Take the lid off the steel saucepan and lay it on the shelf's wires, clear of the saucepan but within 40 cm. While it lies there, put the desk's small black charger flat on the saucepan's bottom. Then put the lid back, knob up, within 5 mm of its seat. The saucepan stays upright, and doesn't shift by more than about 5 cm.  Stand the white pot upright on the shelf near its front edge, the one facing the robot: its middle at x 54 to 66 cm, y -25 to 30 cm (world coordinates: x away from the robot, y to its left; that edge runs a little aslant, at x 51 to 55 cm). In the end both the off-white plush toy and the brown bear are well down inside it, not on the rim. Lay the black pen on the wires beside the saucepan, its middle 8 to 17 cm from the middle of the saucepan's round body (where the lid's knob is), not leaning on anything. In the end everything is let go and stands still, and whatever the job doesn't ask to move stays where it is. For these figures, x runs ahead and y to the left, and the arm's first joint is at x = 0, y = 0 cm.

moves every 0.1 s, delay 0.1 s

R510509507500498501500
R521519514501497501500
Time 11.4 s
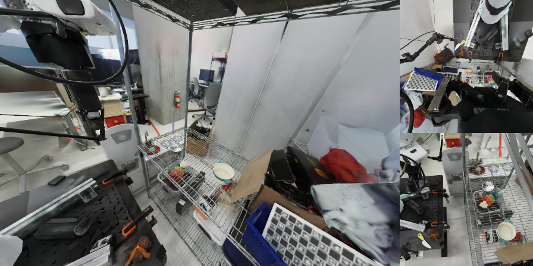C530 R445537305511598486424517563087e350466233

R537533524501494502493
R549544531501492503493
R558552536500490504491
R563555538499489505500
R566555540499489504492
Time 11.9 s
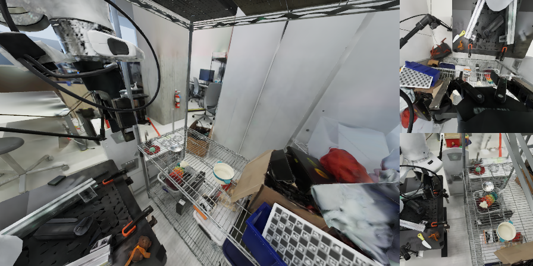C530 R455547312511599491421514560081e358461239

R568553542499489504500
R569553543499489504493
R569553544499489504500
R569553545500489504493
R568554546501489504500
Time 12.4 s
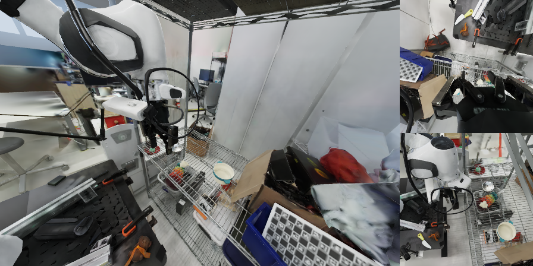C530 R477568326508599492413511548068e386455263

R568554546501489504492
R569555546502489503500
R570555546502489503493
R570556546502489503500
R571556545502489503492
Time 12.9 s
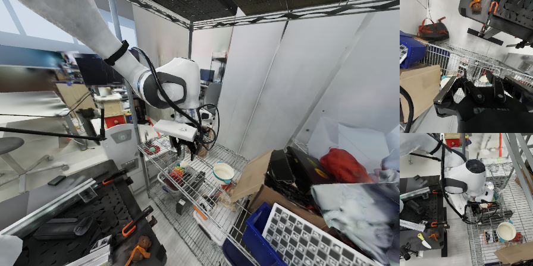C530 R497587340505600494407506537058e410463285

R571556546503489503500
R571557547504490503493
R571557547504490503500
R569556546504490503492
R567555545503490504500
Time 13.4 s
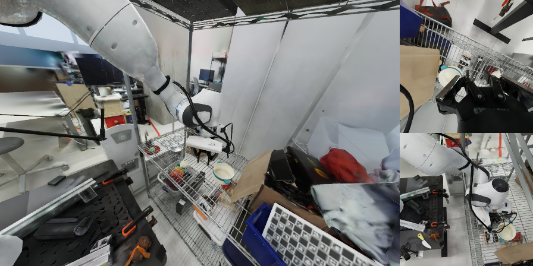C530 R519606354503600497403504526047e430483300

R559548541503491504495
R552541538503492504500
R537527528503494503500
R525515519503496502500
R515505512503498502500
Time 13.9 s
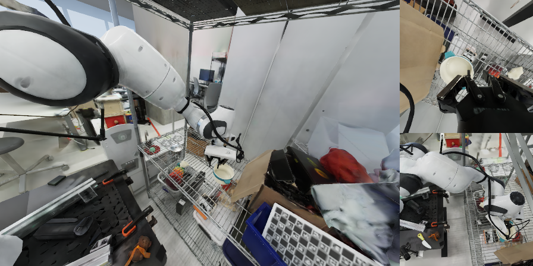C530 R536622365502600498401502517042e443506306

R508499508503498502500
R505496506502499503500
R503497505502499503500
R503498504
R502501503
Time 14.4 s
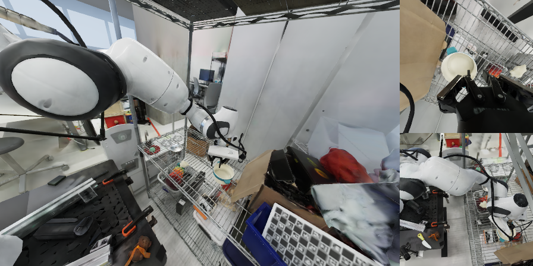C530 R538622367500600499401500516042e445511307

R501503501
R500503501
R499501500
hold
R499498500
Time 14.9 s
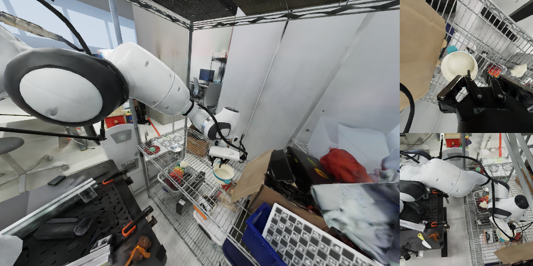C530 R539623368499600500401499515042e446513306

R499498499
R499498499
R499498499
R499498499
R499498499
R495506499500498499500
R491513499499497499500
R491522498499496499500
R493528498500497498500
R498527498500498498500
R501525498500499497500
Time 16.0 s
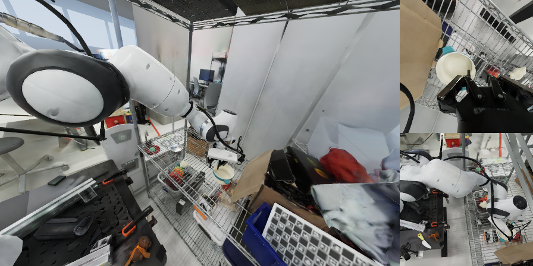C530 R536627367498600500401498513042e446514307

R503520499500499497500
R504517500501499497500
R505512501501499497500
R505508501501499497500
R505506501501499497460
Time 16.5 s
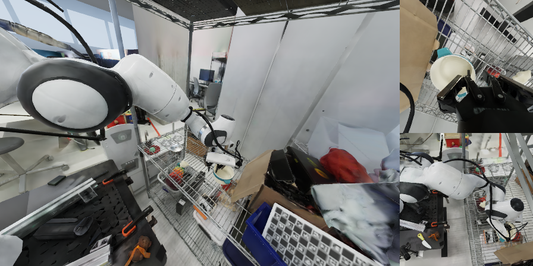C530 R535632366497600499401497513042e446516307

R506505501501499497460
R506505501501499497461
R505505501501499497472
R504505501500499497481
R502505499500500498491
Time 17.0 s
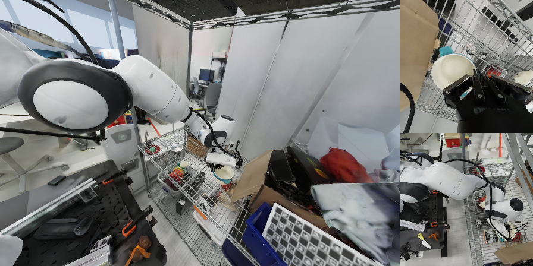C530 R536633367499600500401499512008e446516307

R500503498499500499495
R500503498499500499495
R499503498499500499495
R499503498
R499503498
R499503497
R498503497
R498492497
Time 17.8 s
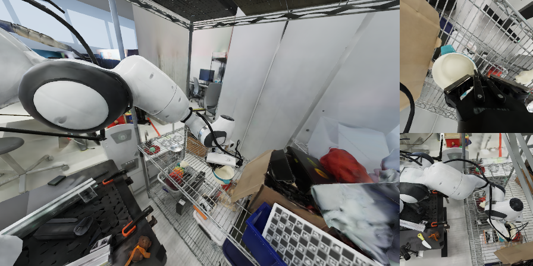C530 R537633367500600501401500512004e446516307

R498481497
R493466494
R488452491
R471452481
R456456472
R437467460
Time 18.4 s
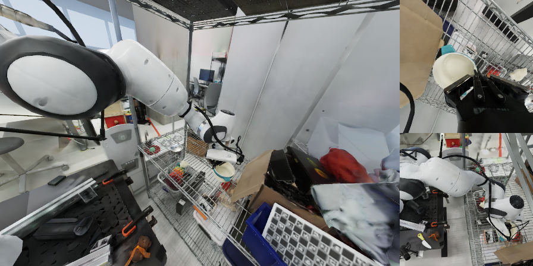C530 R535625366501600501401501512004e444508306

R422477451
R418486448
R419491449
R435503459
R451513469
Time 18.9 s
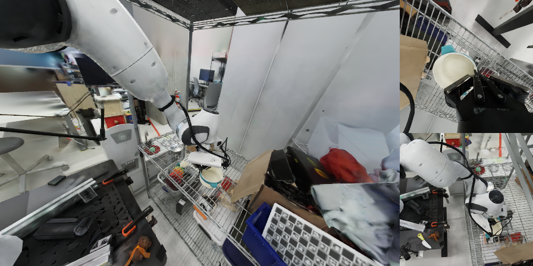C530 R513623352500600500401500512004e435488300

R470517481
R484518490
R494513497
R500511501
R502508503
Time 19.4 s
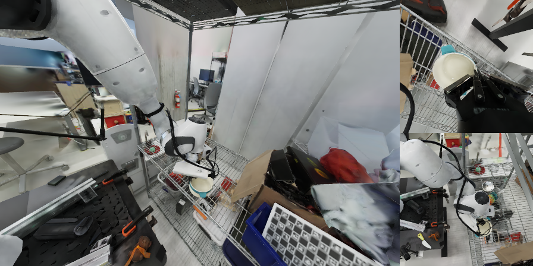C530 R503631345500600499401500512004e433485299

R503507503
R503503504
R503503503
R502503503
R502503503
R502503503
R502503503
R502503503
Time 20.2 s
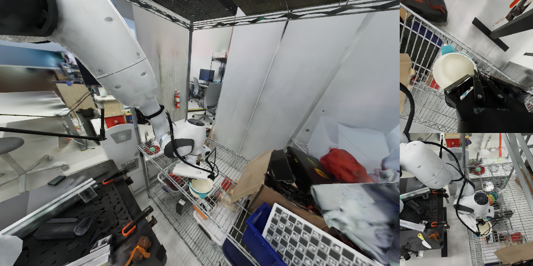C530 R503632345501600500401501512004e434486300

R502503503
R502502503
R501502502
R501502501
R500502499
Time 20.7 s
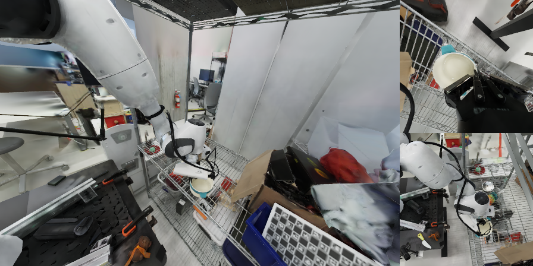C530 R503632346501600500401501511004e434486300

R500502499
R499502498
R499501498
R499501498
R499501498
R499501498
R499501498
R499501498500500501526
R499501498500500501526
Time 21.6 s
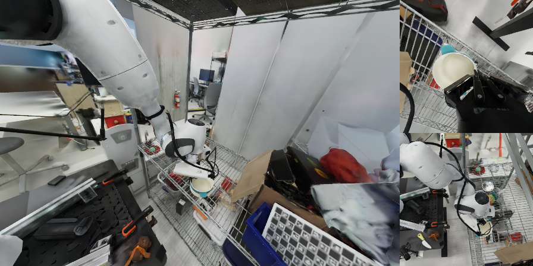C530 R504633347501600500401501512005e434486300

R500500498500500501524
R502496499500500500514
R503491501500500499505
R502490501
R500491500
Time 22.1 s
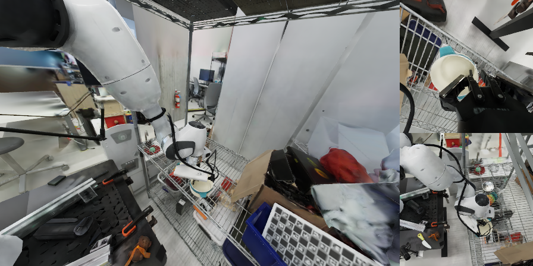C530 R504635346500600500401500512030e435488300

R498493499
R496494498
R495496497
R495498497
R495499497
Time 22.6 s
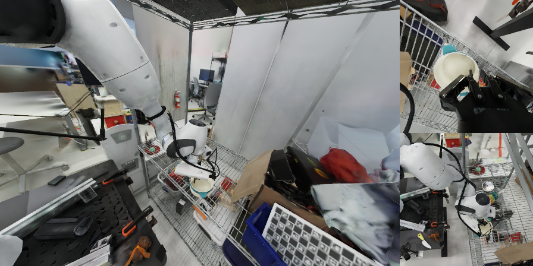C530 R505633347501600500401501512030e435487300

R496491498
R498482499
R499466501500499500500
R499454502
R495454511500495500508
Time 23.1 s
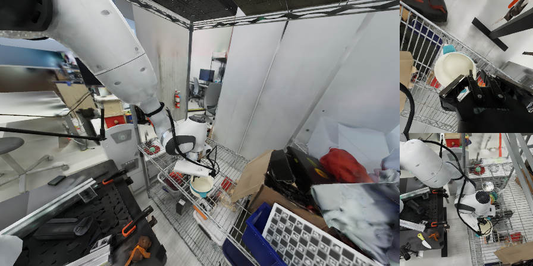C530 R503628347500600500401500512030e433484299

R491459519500492500508
R484474537500486500521
R479488550501481500515
R477499563501475500529
R478506570501473501519
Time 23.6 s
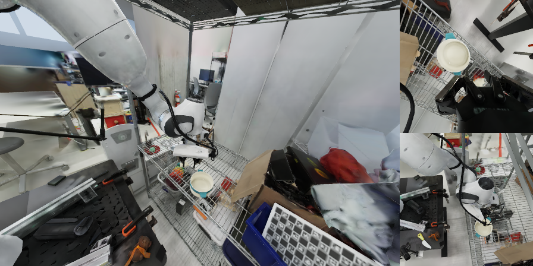C530 R499615354501600499400501502051e426477297

R484516567500474501528
R490526561500477501520
R498541547501482500515
R503552536501486500506
R508552525501491500505
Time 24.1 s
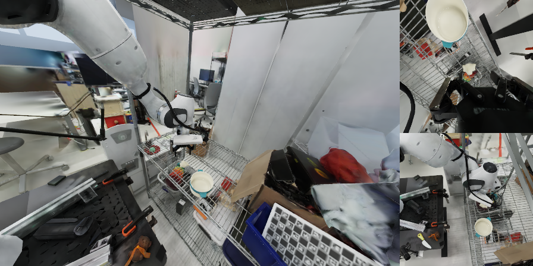C530 R488618376500600499404500472083e426482305

R511547520502494500500
R513533517503496499500
R513521515504497499500
R512512514504497499500
R511508513504498499500
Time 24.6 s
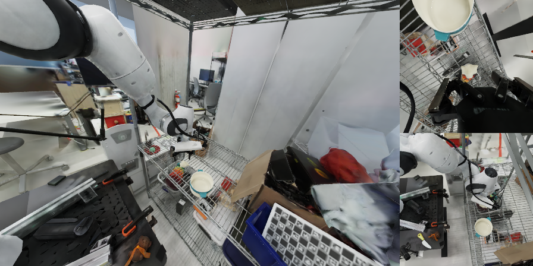C530 R488629378499600497405498467086e430490310

R510507512504498499500
R509508511503498499500
R508509509503498499500
R506508507
R503506504
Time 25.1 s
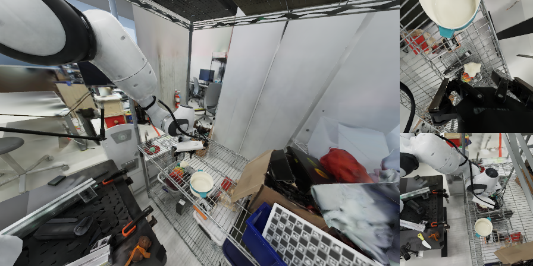C530 R490630381500600499406500465086e431492310

R501502502
hold
R499497501
R498497500
R498497499
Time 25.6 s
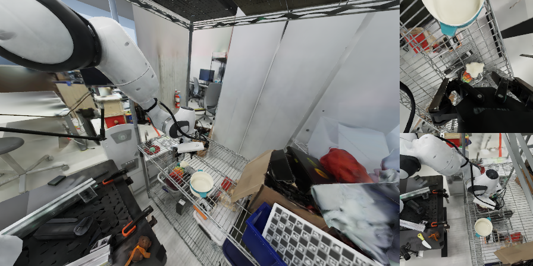C530 R491632382501600500406501465086e432494311

R497498498
R498498498
R498498498
R498498498
R498498498
R498505498
R499513498499501501500
R499521498
R500529498
R501531499
R504530501
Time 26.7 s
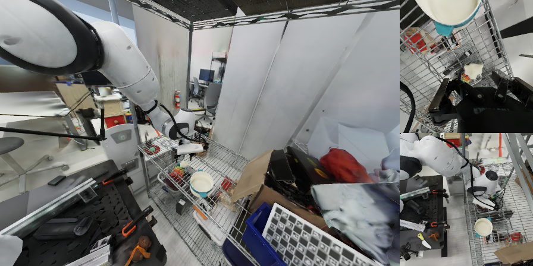C530 R489635381499600499406499466086e432495311

R506526503
R507522505
R508516505
R508511505
R508508505500500499464
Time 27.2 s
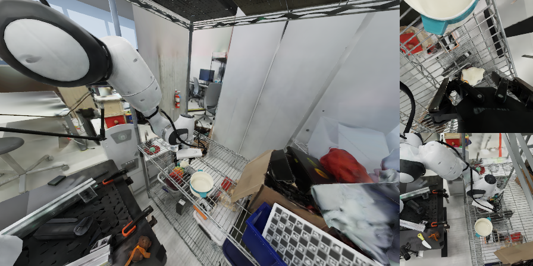C530 R489642380498600499406498466086e434499313

R507507504500500499464
R507507504500500499468
R505507502500500499478
R504506501500500499487
R503504500
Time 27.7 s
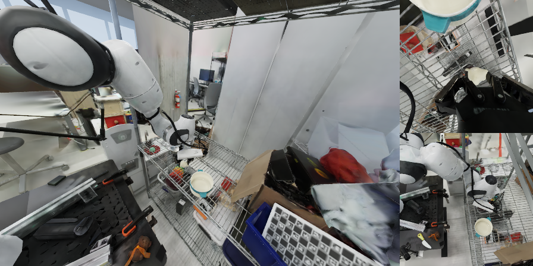C530 R490643381499600500406499466054e435501313

R501502500
R500503499
R500503499
R500503499
R500503499
R500502499
R500502499
R500492499
R500482499
R499462499
R499442498
R500425494
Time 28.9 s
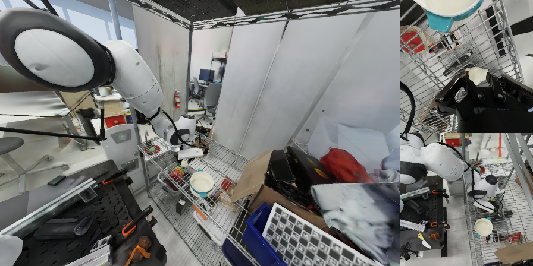C530 R492641382500600501406500466050e434500313

R498416488
R502424473498499502500
R506437461497499503500
R516458443498499504500
R524473433498499504500
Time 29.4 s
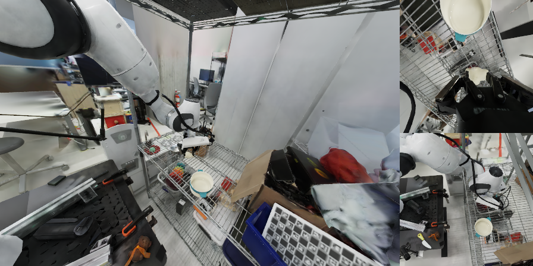C530 R498621380503600501406503466050e431490307

R530483426499499504500
R532486426499499504500
R527488435499499504500
R522489446500499503500
R510500464500499503500
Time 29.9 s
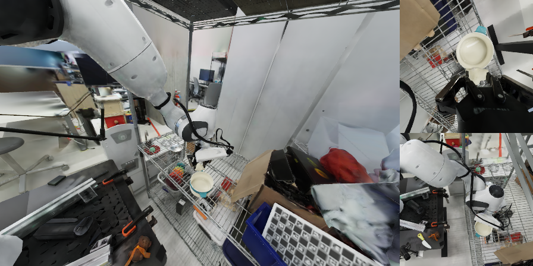C530 R514620357502600499406502465050e436487297

R502512477501499503500
R495523490501499503500
R493530498
R494529502
R496524503
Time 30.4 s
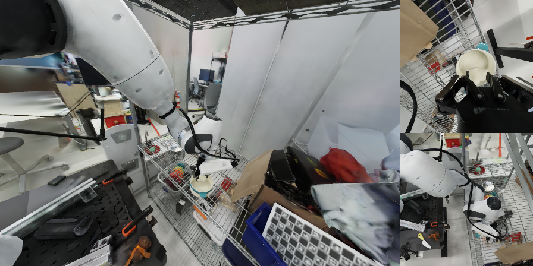C530 R518627346500600498407500464050e440490295

R499517504
R501512504
R502503504
R502496503
R502491503
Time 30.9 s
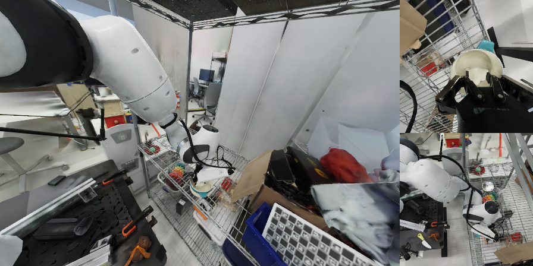C530 R516638346499600499407499464050e444496296

R502489503
R502488503
R501489502
R499490501
R497491500
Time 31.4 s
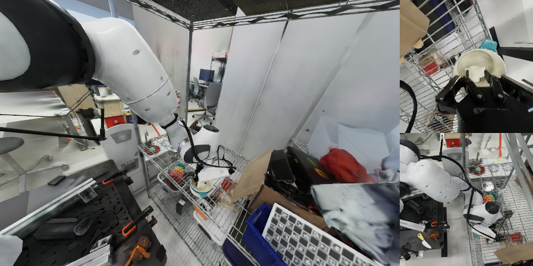C530 R518638347500600500407500464049e444497297

R496493500
R495494499
R494496499
R493498498
R494499499
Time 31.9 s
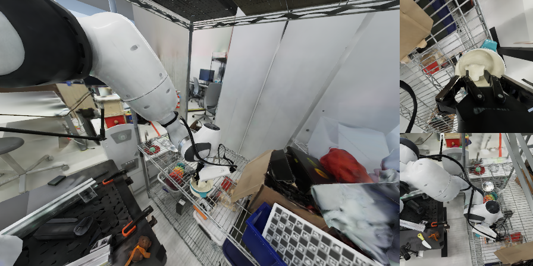C530 R518636347500600500407500464049e444496296

R496500499
R498500499
hold
hold
hold
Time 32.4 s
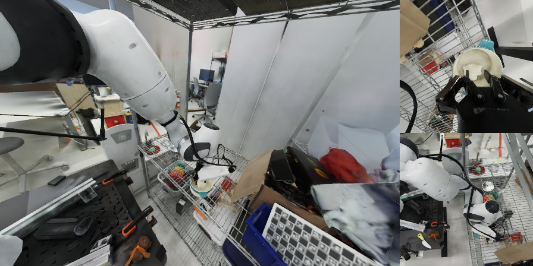C530 R517636347499600500407499464049e443495296

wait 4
R500489500
R500478500
R499459498
R497443497500499500500
R490442487500495500500
R482446478500492500500
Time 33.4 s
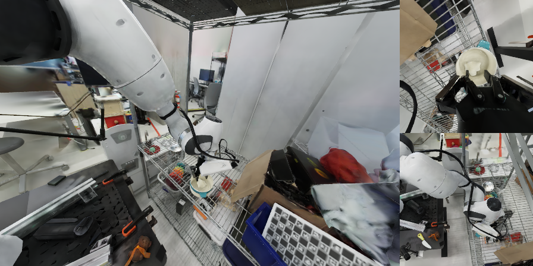C530 R518625347499600500407499463049e440490294

R469464461499485500510
R459481447499480500510
R450495435499475500515
R447502429500472499508
R446504427501470497512
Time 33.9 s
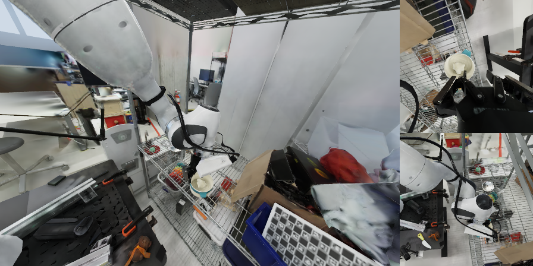C530 R509614335497600499415497447062e432477285

R447504427501469496506
R447504428501469496509
R448503429501469496505
R449505430501469496506
R451506431501468495500
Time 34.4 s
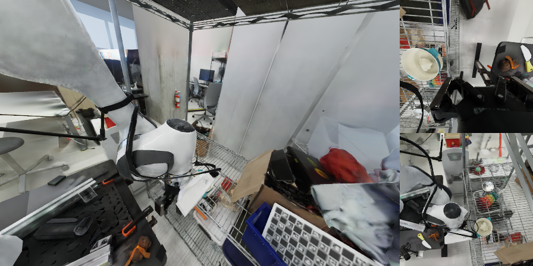C530 R487618305495600499444497417079e422466273

R455508436501470495500
R459508442501473495500
R470506456500478495500
R479504468500483495500
R492501483500489496500
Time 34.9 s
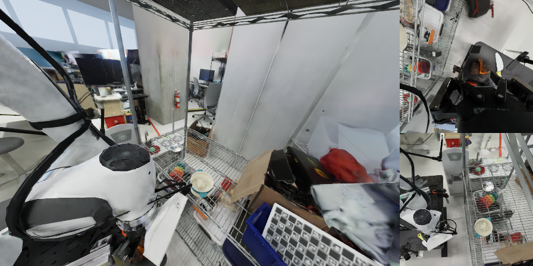C530 R469623282496600499474498404081e415462266

R501499493501494496500
R507497498501497496500
R509497500501498496500
R509498500501499496500
R508498501501499496500
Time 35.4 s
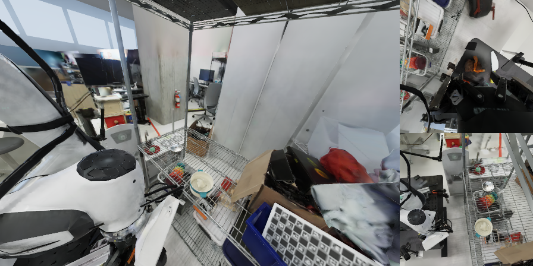C530 R467623279497600499480498402081e414461265

R506499500500499497500
R504499500
R502500499
hold
hold
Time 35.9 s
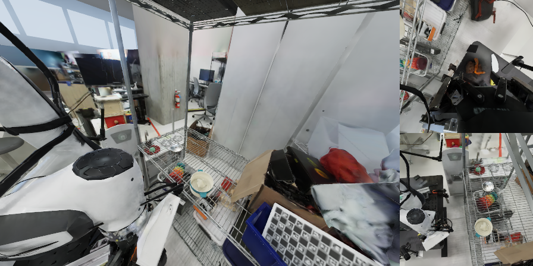C530 R468622279500600499482499402081e414461264

hold
hold
hold
hold
hold
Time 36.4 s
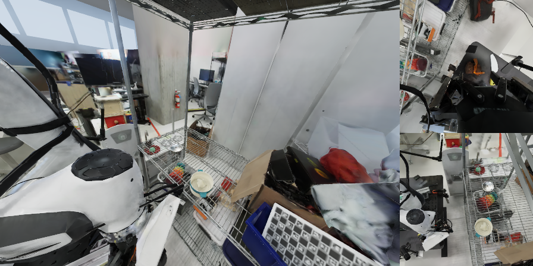C530 R469622279500600499481499402081e414461264

hold
hold
hold
hold
hold
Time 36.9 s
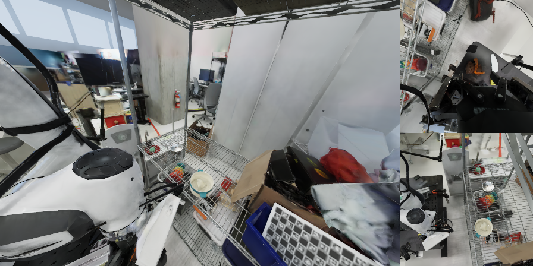C530 R468622279500600499481499402081e414461264

hold
R501508500501503500500
R501515500501505500500
R502523501501505500500
R502531501501504501500
R503532502
R505531502
